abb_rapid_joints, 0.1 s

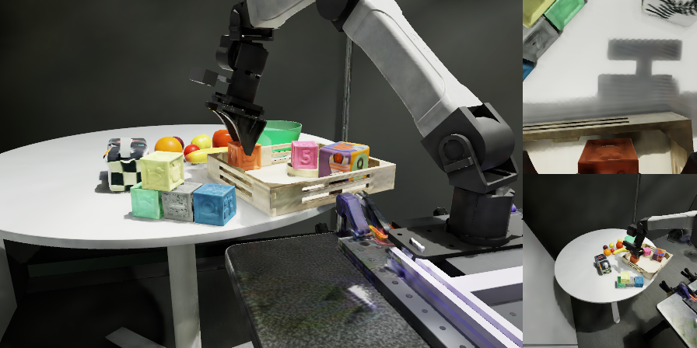R joints 22 138 121 -69 -19 -79, 438 191 83, -6 33 -94, 98 20 1, 45. Camera -369 356 278, 93 -23 -29, -24 -97 0
MoveAbsJ [21.7,138.0,120.7,-68.6,-19.5,-78.9], vmax, fine, tool0;
g_MoveTo 44.7;

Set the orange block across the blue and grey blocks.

MoveAbsJ [23.7,131.0,122.7,-74.8,-18.9,-70.3], vmax, fine, tool0;
g_MoveTo 0.0;
